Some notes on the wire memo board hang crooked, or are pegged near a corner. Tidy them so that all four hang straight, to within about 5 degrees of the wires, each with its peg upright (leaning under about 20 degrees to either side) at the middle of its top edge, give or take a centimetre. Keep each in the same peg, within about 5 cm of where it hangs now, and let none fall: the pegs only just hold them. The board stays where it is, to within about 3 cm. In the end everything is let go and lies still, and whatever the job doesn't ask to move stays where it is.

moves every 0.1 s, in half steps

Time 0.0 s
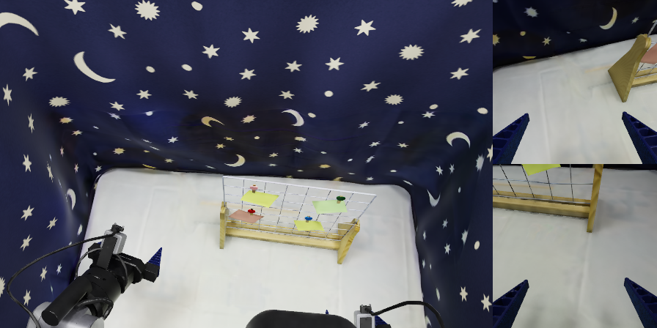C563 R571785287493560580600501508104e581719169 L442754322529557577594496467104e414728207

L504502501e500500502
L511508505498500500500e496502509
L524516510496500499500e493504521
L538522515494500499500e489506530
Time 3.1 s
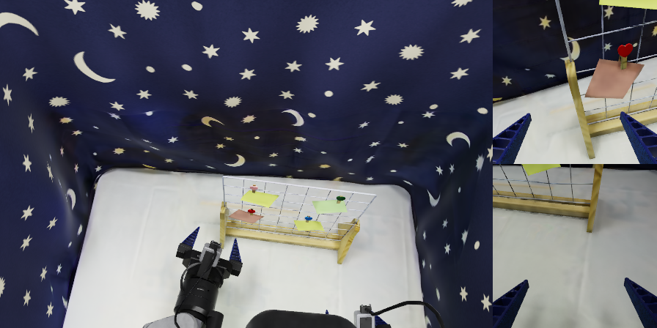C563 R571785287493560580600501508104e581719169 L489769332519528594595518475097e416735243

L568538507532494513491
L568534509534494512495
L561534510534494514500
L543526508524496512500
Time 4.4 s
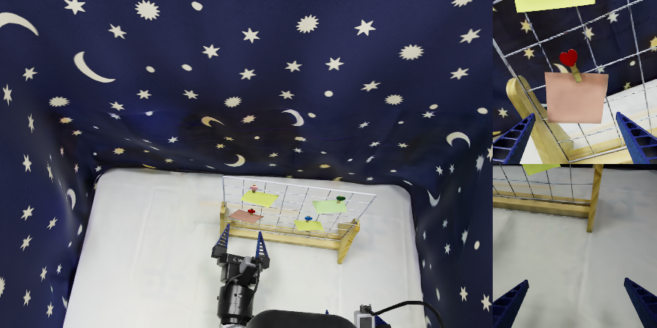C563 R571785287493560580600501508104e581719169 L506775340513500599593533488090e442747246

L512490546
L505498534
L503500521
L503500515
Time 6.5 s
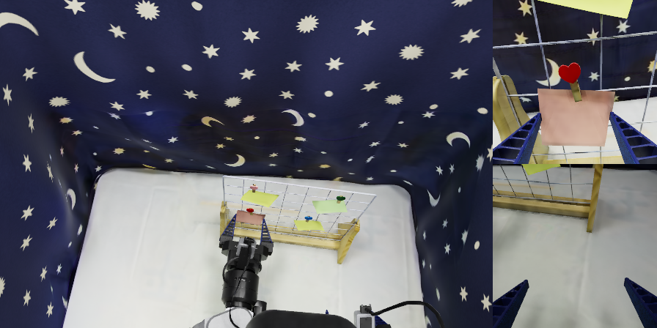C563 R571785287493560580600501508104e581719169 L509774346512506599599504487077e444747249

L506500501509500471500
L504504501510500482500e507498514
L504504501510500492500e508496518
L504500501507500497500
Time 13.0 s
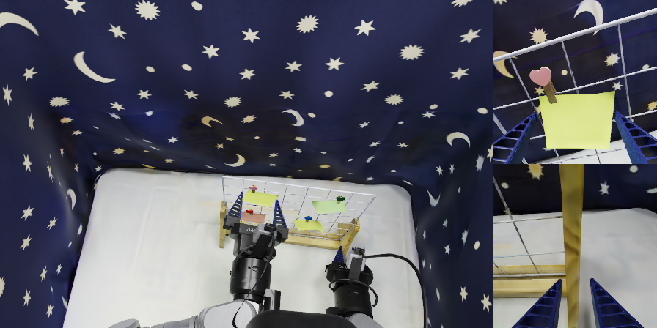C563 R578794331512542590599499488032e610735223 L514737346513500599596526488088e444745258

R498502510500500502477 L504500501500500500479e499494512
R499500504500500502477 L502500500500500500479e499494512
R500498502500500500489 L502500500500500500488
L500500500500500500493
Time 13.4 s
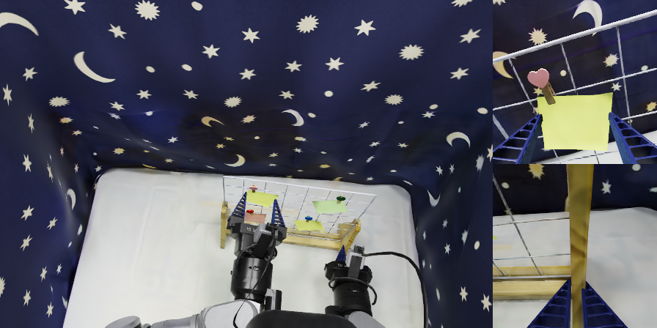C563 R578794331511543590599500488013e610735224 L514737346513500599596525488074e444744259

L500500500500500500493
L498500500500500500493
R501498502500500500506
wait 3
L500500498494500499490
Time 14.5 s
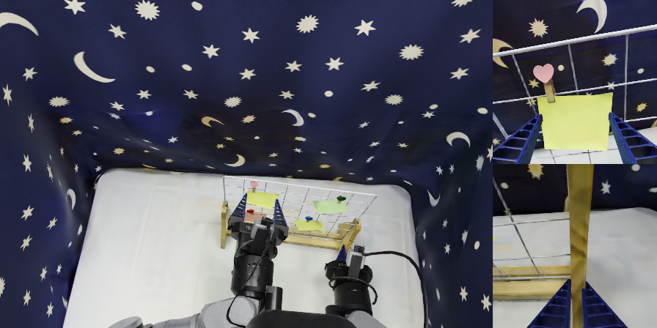C563 R578794332511543590599500488013e610735224 L515737346513507599598514487074e446744259

L498490501495498466490
L487494503498498481490e485496505
L477498503e475492509
L477496503
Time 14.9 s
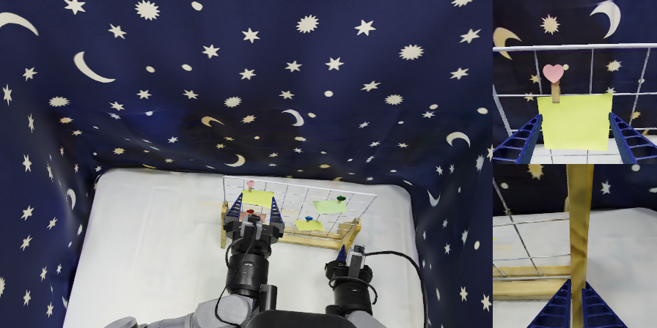C563 R578794332511543590599500488013e610735224 L512736346513507599599500487074e443744258

L477496503
L474496504
L474496504
L476496505507500497490
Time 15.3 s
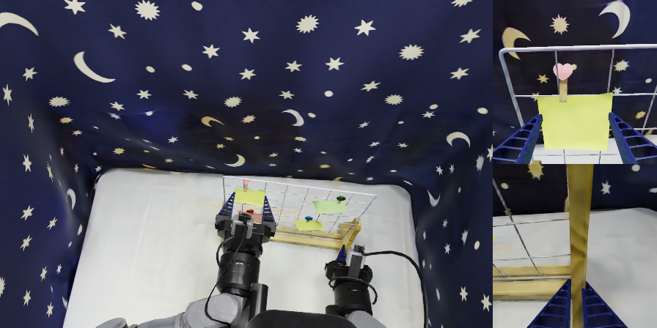C563 R578794332511543590599500488013e610735224 L508735347513507599599500487074e438743258

L478498507515500497490
L484500507514500501490
L491502502508500502490
L496500501
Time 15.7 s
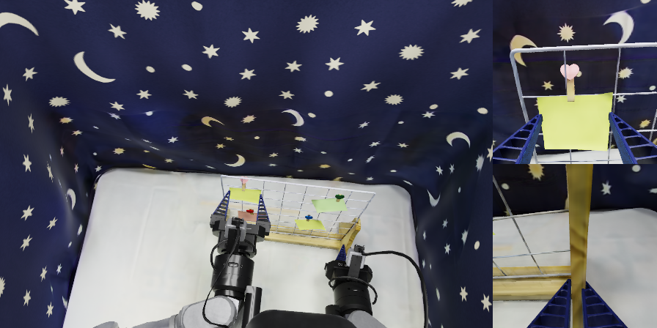C563 R578794332511543590599500488013e610735224 L505735347513499599599499487074e435742256

L496502501
hold
hold
hold
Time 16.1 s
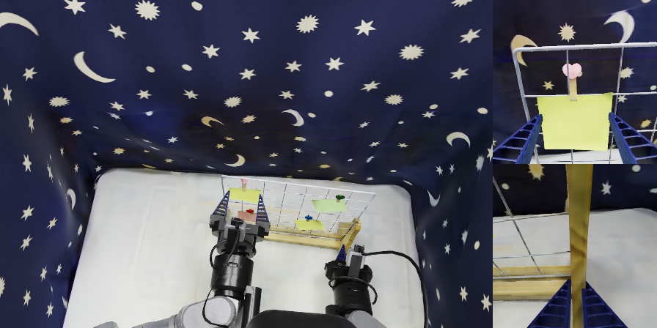C563 R578794332511543590599500488013e610735224 L504735348513498599599499487074e434742256

hold
L502498500
L504498501
L510500500
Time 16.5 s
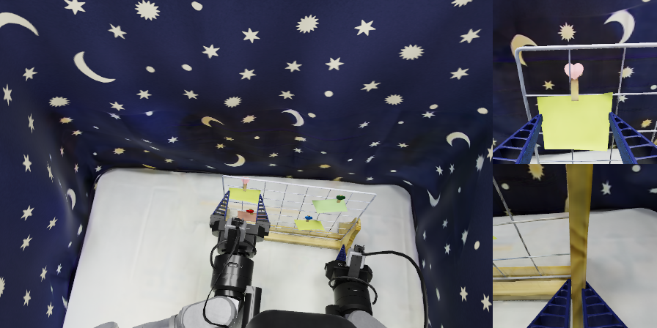C563 R578794332511543590599500488013e610735224 L505735348513498599599500487074e435743256

L515498499
L515498497
L515498499
L511498498
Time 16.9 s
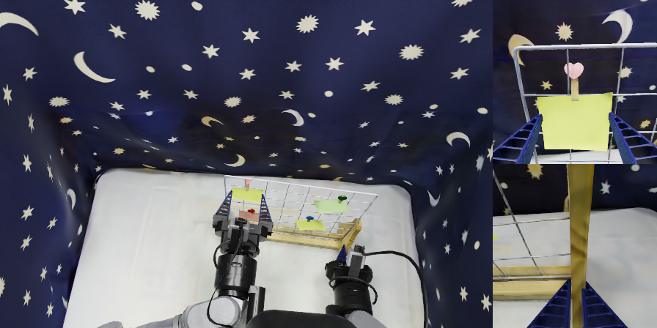C563 R578794332512543590599499488013e610735224 L506735348512498599599500488074e436743256

L507496497
L506496499
L506498499
L506498499
L504498499
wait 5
L502500499
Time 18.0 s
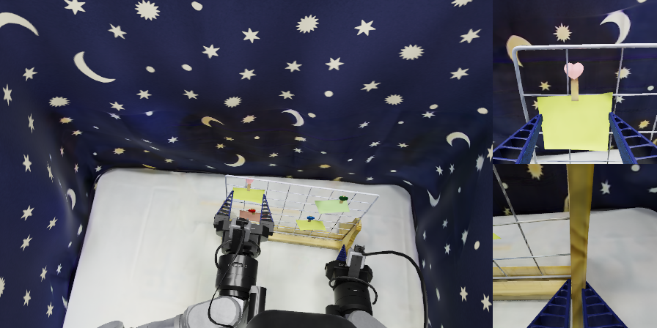C563 R578794332511543590599500488013e610735224 L507735348513498599599500487074e437743256

L504500499
L508500500
L510500500
L506500499
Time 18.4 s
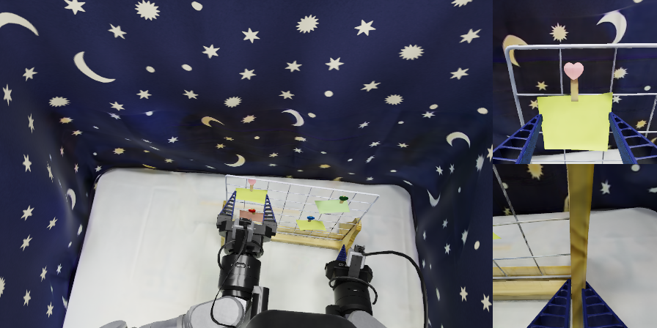C563 R578794332511543590599500488013e610735224 L509735347513499599599499487074e438743256

L504500501
hold
hold
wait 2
L502500499
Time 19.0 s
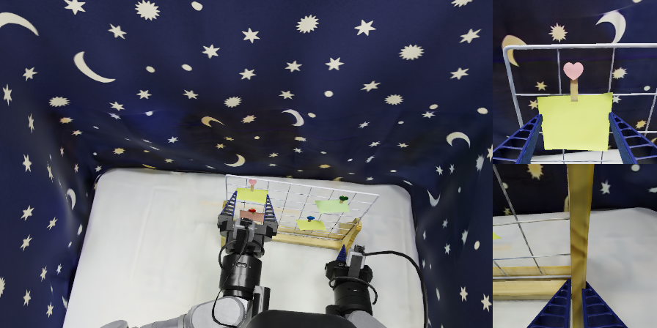C563 R578794332511543590599500488013e610735224 L509735348513498599599500487074e439744257

L504500499
L511498498
L515496497
L515498497
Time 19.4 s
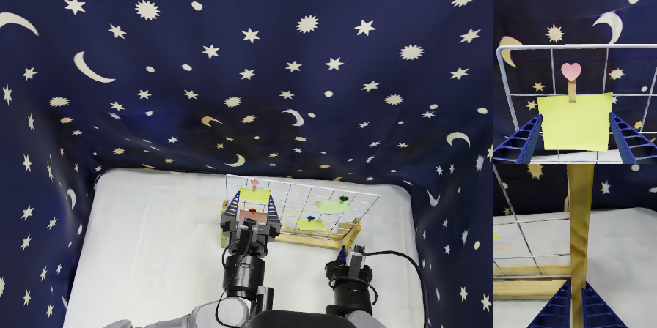C563 R578794332511543590599500488013e610735224 L511735347513498599599500487074e441744257

L515500497
L513500499
L509500498
L504500499
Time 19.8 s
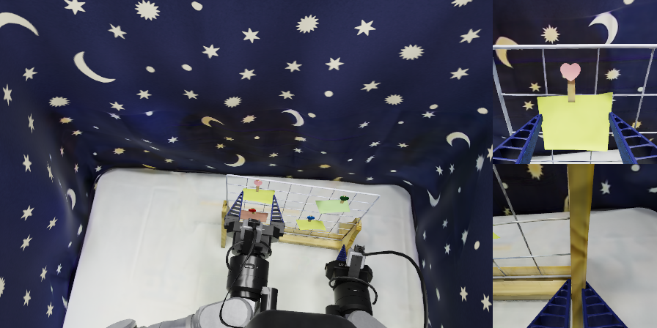C563 R578794332511543590599500488013e610735224 L513735347513498599599500487074e443744257

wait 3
L500502500
L498502500
L492500500
L487500501
L483500502
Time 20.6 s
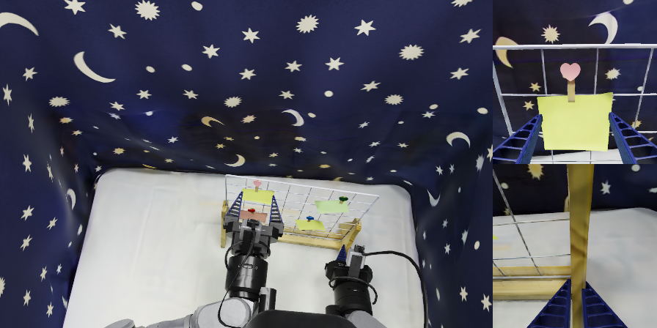C563 R578794332511543590599500488013e610735224 L512735347513498599599500487074e442744257

L481498504
L483498504
L487498503
L489500504
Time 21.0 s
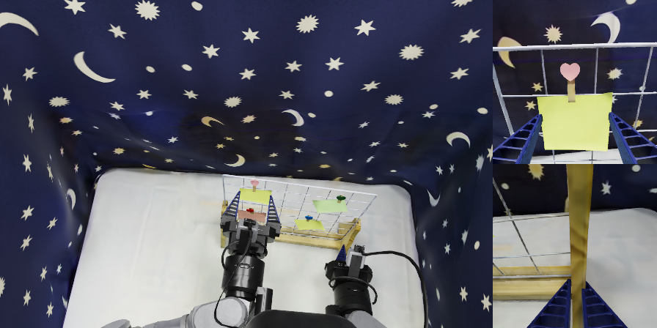C563 R578794332511543590599500488013e610735224 L511735347514498599599500486074e440744257

L491500504
L491500504
L491500504
L491500504
L493500503
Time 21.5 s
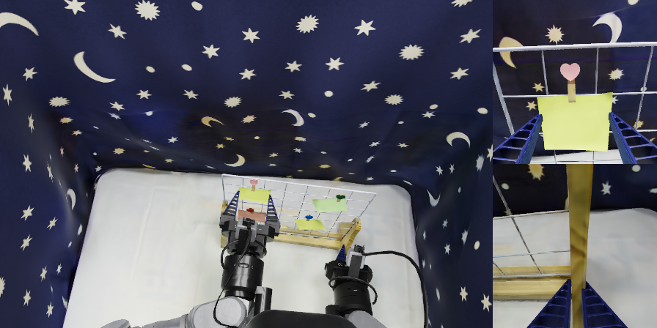C563 R578794332511543590599500488013e610735224 L510734347513498599599500487074e440744257

L496500501
L496500501
hold
hold
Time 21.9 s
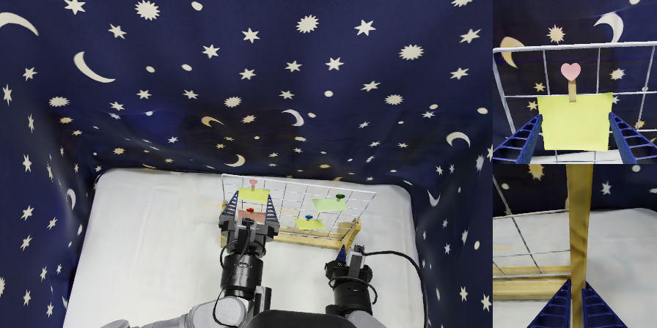C563 R578794332511543590599500488013e610735224 L510734347513498599599500487074e440744257

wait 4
L502500499
L504502499
L509502498
L513504497
L515502497
L513500499
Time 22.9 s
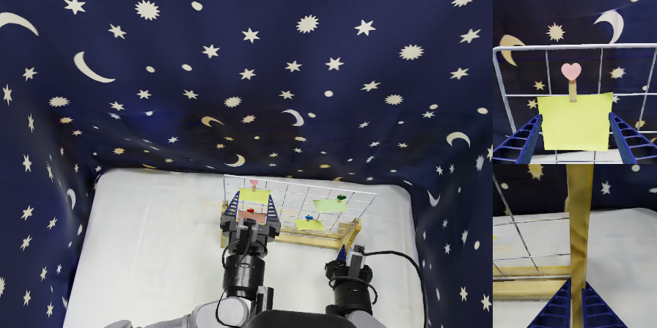C563 R578794332511543590599500488013e610735224 L510735347512499599599500488074e441744257

L511498498
L509500498
L509500498
L509498498
L507500497
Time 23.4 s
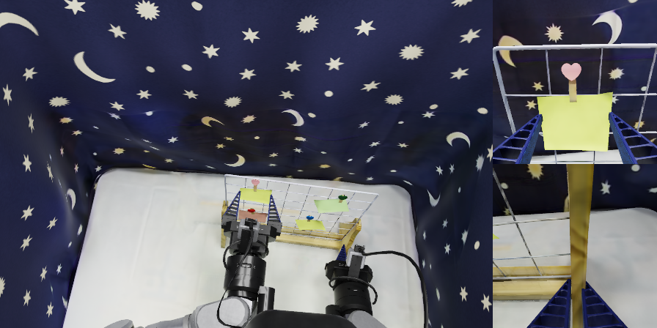C563 R578794332511543590599500488013e610735224 L511735347512498599599500488074e441744257

L504500499
hold
hold
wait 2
L500500500500500500514
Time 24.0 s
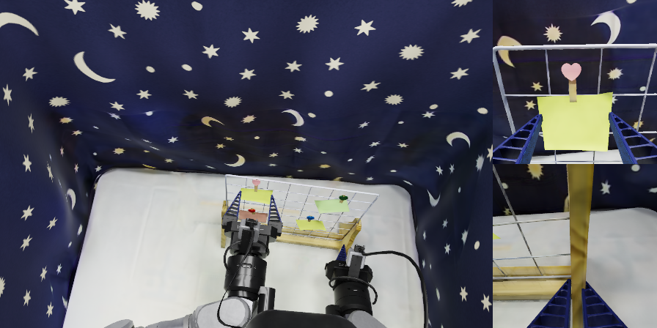C563 R578794332511543590599500488013e610735224 L512735347513498599599500487076e441744257

L498500500500500500511
L498500500500500500507
hold
hold
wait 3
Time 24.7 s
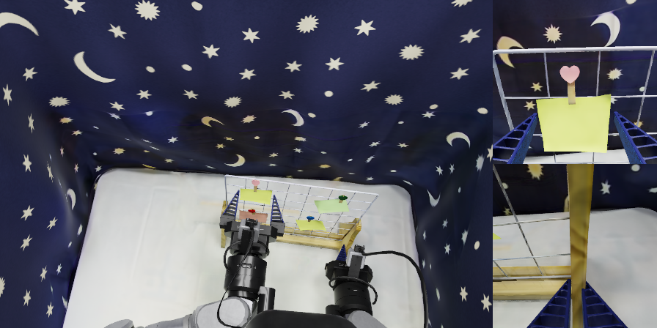C563 R578794332511543590599500488013e610735224 L512735347513498599599500487085e441744257

R500500500500500500519 L496502489
R500500500500500500519 L497502479
R500502500500500500511 L483536465489500502495
L469568456481500502495
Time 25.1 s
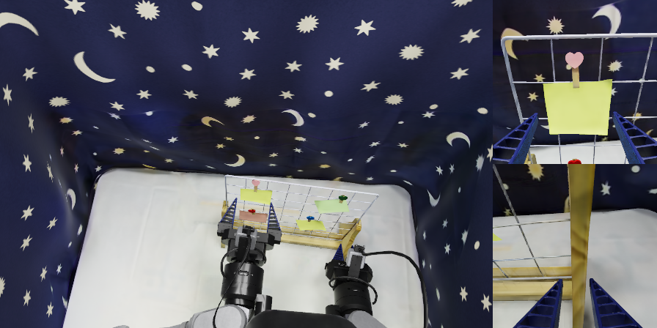C563 R578794332511542590599499488031e610735224 L510737343513501599599500487083e440745254

R498502489 L464590461475500502484
R497502479 L464596471472500504486
R491498461502500499500 L460596476474500504481
R483494449505500497500 L460596476475500502488
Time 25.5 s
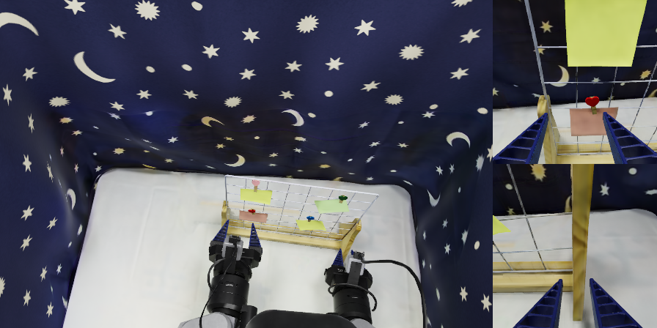C563 R577793328512541591599499488031e610735221 L502757336513520597599500487062e432744247

R455478471517498490528 L459600480474500504490
R432458501529496482528 L459600482474500504495
R425454515531496481540 L458598484479498503500
R429454523529498480528 L458596484481498502500
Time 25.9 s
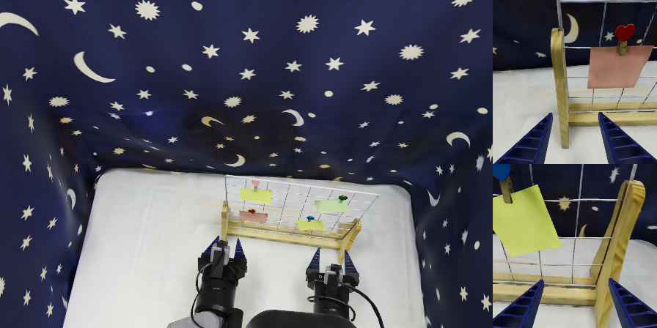C563 R564783327514519597599488489077e599742218 L493780331513539591599499487052e425742243

R429452531529498482517 L468574487487500503500
R429452533527496482505 L475548492
R445466524517498488500 L488524497
R461476518508498494500 L495512497
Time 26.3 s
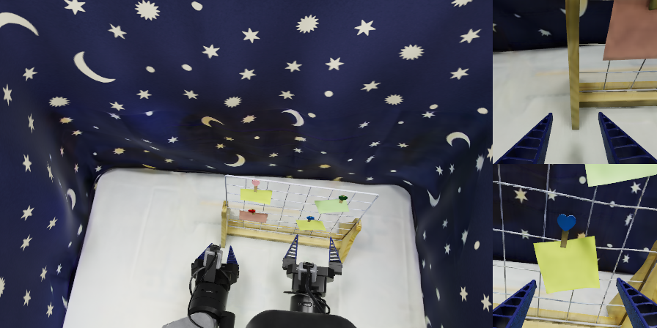C563 R551774333513502599597479488087e588746224 L489789330512543590599500487052e423741241

R481488510
R495496503
hold
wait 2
R498500510500500498500 L502502509498500500495
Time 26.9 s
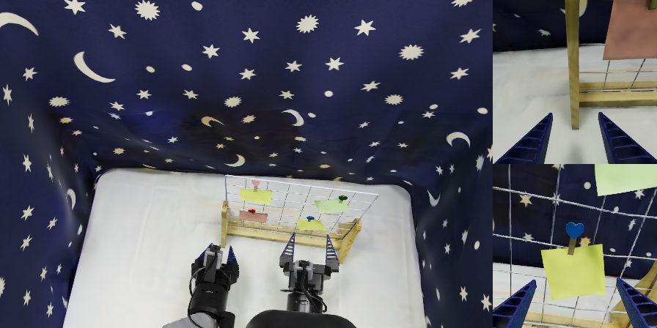C563 R549773334512501599597478488087e587747226 L489790330512543589599500487051e423741242

R499500522501500494500 L503506515498500500495
R501500533 L504506536502500499481
R502502537499500498500 L506512546502498499483
R502500527 L505514550502498499491
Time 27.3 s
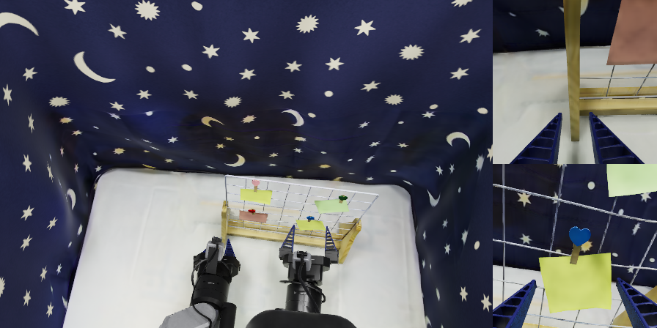C563 R550773340512500599596476488087e586747230 L490792337512542590599499487032e426742245

R502498517 L507516549
R500500508 L502512535
L501504523
R500500502500500500482 L501502513500498500478
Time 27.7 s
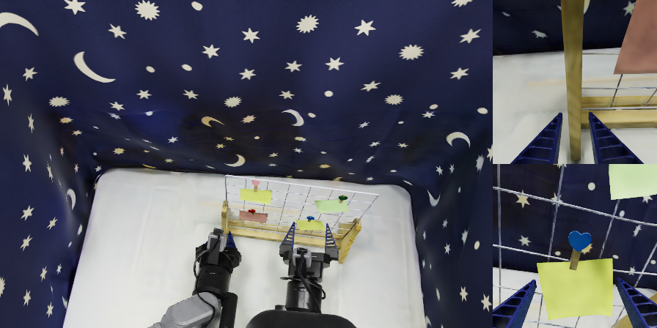C563 R550773341512500599596475488087e586747231 L491795342512542590599499487031e428742249

R500500500500500500482 L503498507500500500478
R500500500500500500491 L501496504500500500489
L501496502
L501496502
L501496502
L501496502500500500505
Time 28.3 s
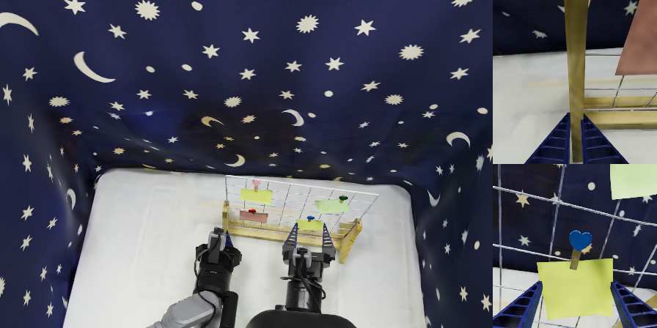C563 R550773341512500599596475488072e586747231 L491795343512543590599499487013e429742249

L501496502
hold
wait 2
R500500500493500503500
R499500498487500503500
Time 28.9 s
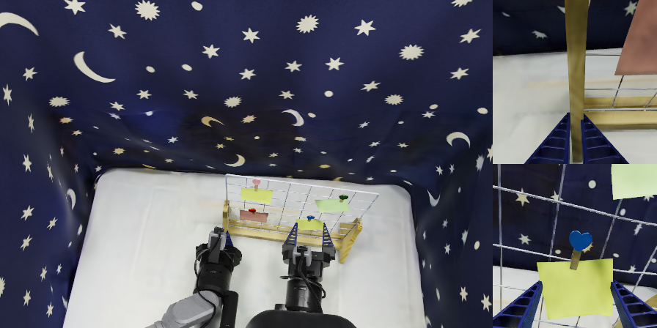C563 R550773342512504599596476489072e586747231 L491795343512543590599499487013e429742249

R497500497494500519500
R496500499500502535500
R496502501506502534500
R496500501511502533500
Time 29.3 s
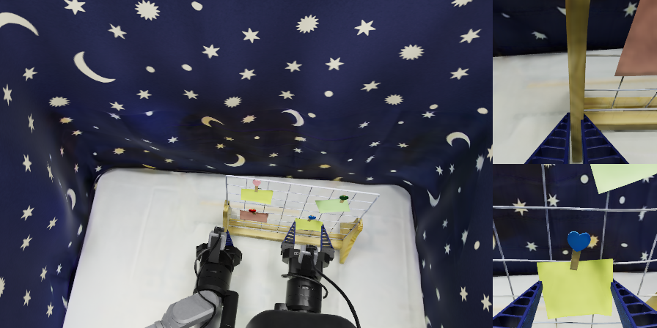C563 R548773342512505599599499488072e586747230 L491794343512542590599499487013e429742249

R498502501514502518500
R500500502515500506500
R500502502508500502500
hold
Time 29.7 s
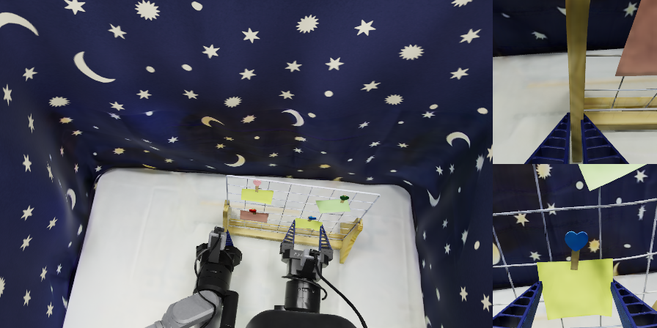C563 R548773342512498599599506488072e585747231 L491794343512542590599499487013e429742249

hold
hold
hold
R500500498500500498514
R500500498500500498514
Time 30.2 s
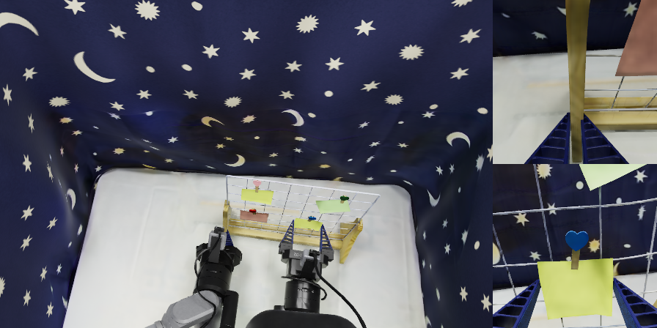C563 R548773342512498599599506488081e585747231 L491794343512542590599499487013e429742249

R502500500500500500508
hold
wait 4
R498500491
R498500483
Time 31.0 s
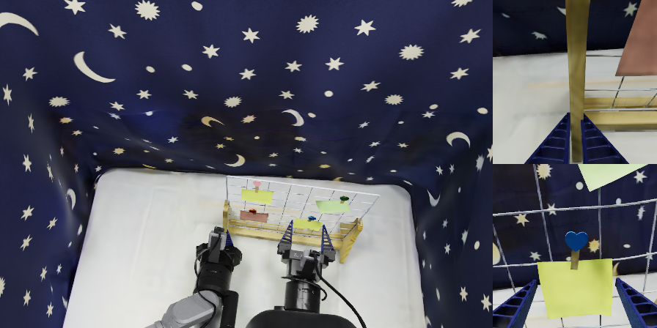C563 R548773341512498599599506488085e585747230 L491794343512542590599499487013e429742249

R501478469498500489500
R507452461496500481500
R512430468495500478500
R515418479496500474500
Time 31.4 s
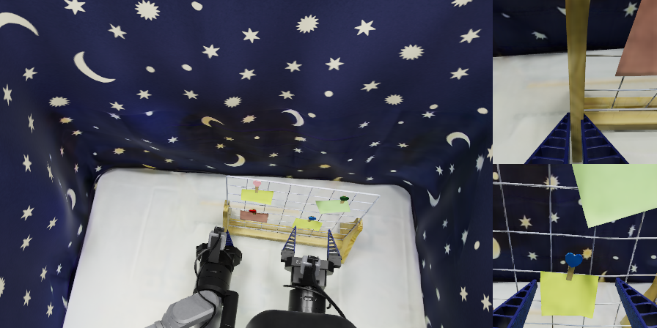C563 R549765335512499599599492488085e589746225 L491794343512542590599499487013e429742249

R519408488498502475500
R521408490498502475500
R520410492497500479500
R522414495496500481500
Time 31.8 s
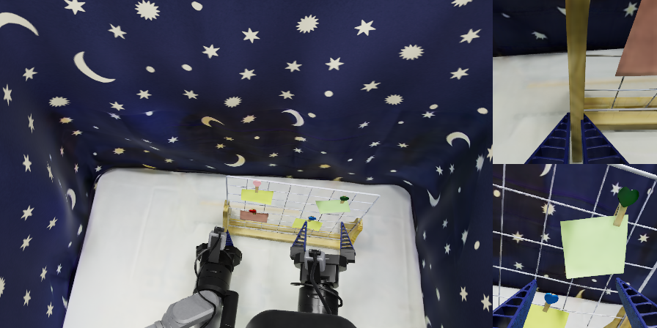C563 R554744333512500599595470489085e595744223 L491794343512542590599499487013e429742249

R515432495501502488500
R511450498
R504480499
R502492500
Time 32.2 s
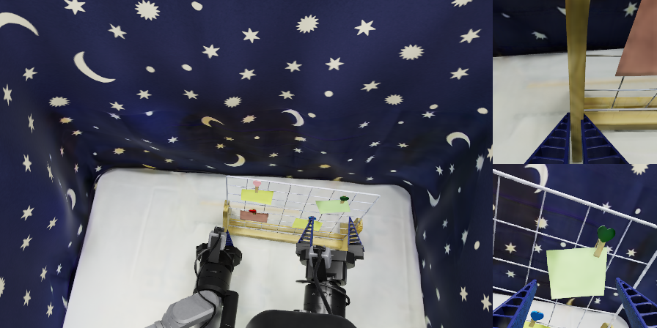C563 R555736333512499599594467488085e596743225 L491794343512542590599499487013e429742249

hold
hold
R504500511499500498500
R505500524
R507496532
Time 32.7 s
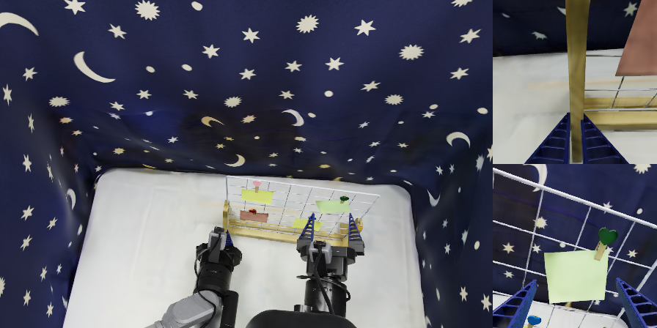C563 R556736336512500599593466488085e597743227 L491794343512542590599499487013e429742249

R506498538
R503498530
R502498517
R499500506500498500483
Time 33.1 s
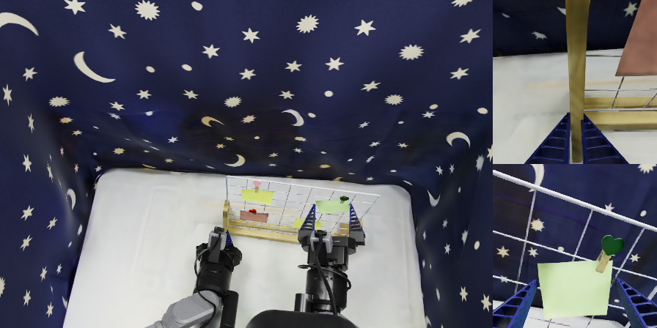C563 R557736340513500599593466488085e597743231 L491794343512542590599499487013e429742249

R500500502500498500483
R500500500500500500491
hold
hold
hold
R500500500500500500506
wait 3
R500500500495500503500
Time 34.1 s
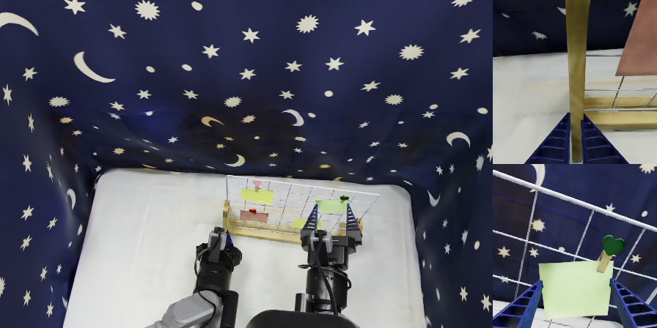C563 R557736341512500599593466489073e597743231 L491794343512542590599499487013e429742249

R499500498490500506500
R494494499493502521500
R492492500496502534500
R496492501501502539500
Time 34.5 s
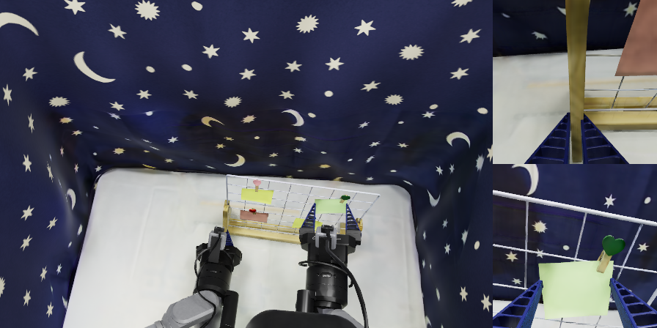C563 R556735341512506599598482489073e595744231 L491794343512542590599499487013e429742249

R500492500503502540500
R511494498502500527500
R521496497501500515500
R528498496501502506500
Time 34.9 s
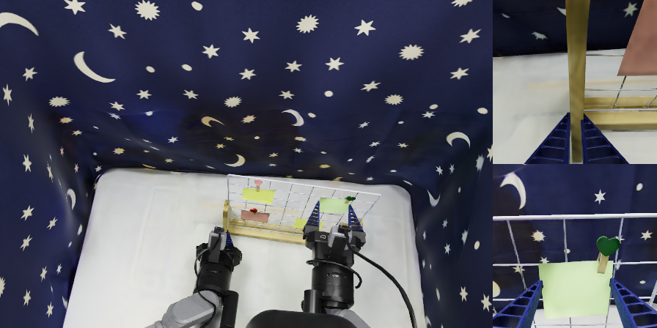C563 R558734340512506599599500488073e596743228 L491794343512542590599499487013e429742249

R526500496
R528500496
R530498497
R527500498506500499500
